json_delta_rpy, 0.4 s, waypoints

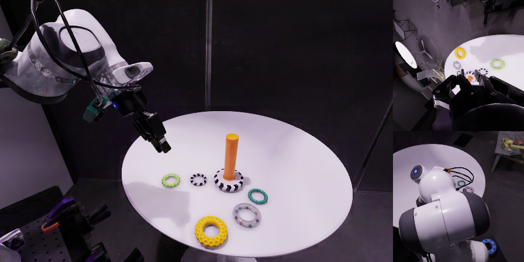R 418 -114 225, 23 -49 -84, 10 87 -48, 33. Camera 189 -485 507, 60 64 -48, 72 -69 -1

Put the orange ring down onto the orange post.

{"arm": {"position": {"x": 35.5, "y": -5.9, "z": -1.5}, "rotation": {"roll": -2.5, "pitch": -3.7, "yaw": -1.8}}}
